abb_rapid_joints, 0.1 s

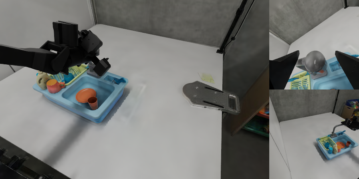R joints -2 129 89 19 -4 33, 634 -13 264, 93 3 -37, -18 -83 -53, 85. Camera 206 -359 576, 65 28 -71, 40 -91 1
MoveAbsJ [-2.3,128.6,88.5,18.5,-4.0,33.0], vmax, fine, tool0;
g_MoveTo 85.4;

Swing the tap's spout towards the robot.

MoveAbsJ [-2.8,128.6,89.0,19.5,-5.7,24.2], vmax, fine, tool0;
g_MoveTo 86.0;
